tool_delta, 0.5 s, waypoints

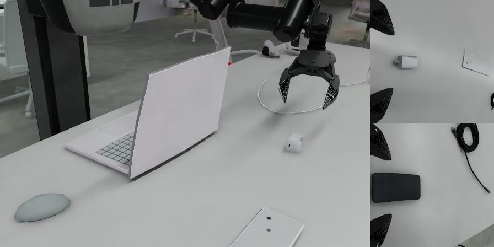R -486 391 378, 39 83 -40, -71 0 -70, 92. L 319 353 859, -29 71 -64, -91 0 41, 92. Camera 443, 1 43 90, 100 -3 0

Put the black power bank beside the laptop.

R495501528500499500500 L500500500500501500500
